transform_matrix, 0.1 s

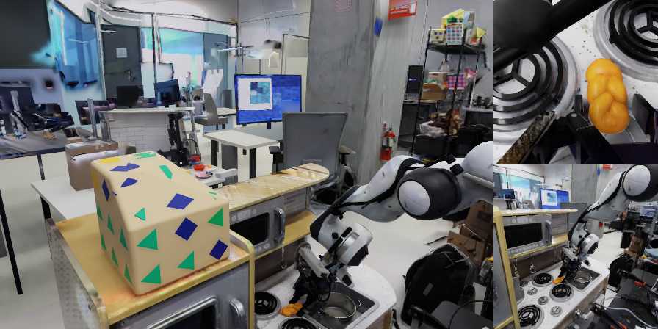R 692 -30 13, 26 61 -74, 93 -36 4, 54. Camera 63 674 777, 75 -60 -28, -62 -78 0
matrix: 0.244 0.933 0.264 0.692 0.703 -0.358 0.615 -0.030 0.668 0.035 -0.743 0.013; gripper: 0.054

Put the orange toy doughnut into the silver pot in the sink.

matrix: 0.245 0.933 0.262 0.690 0.706 -0.357 0.612 -0.031 0.665 0.035 -0.746 0.011; gripper: 0.050
